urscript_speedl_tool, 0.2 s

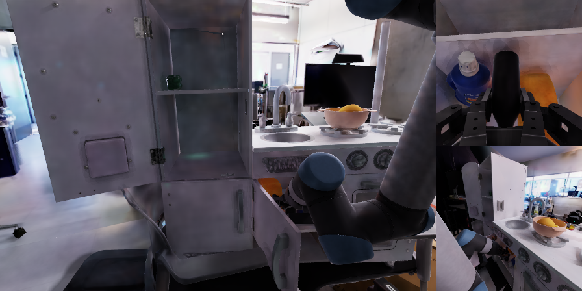R 207 347 605, 6 67 74, -100 1 7, 29. Camera 152, -1 24 97, 100 4 0

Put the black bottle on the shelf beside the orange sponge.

speedl(in_tool([0.011, 0.001, 0.014, 0.00, 0.02, 0.00]), a=5)
rq_move(255)
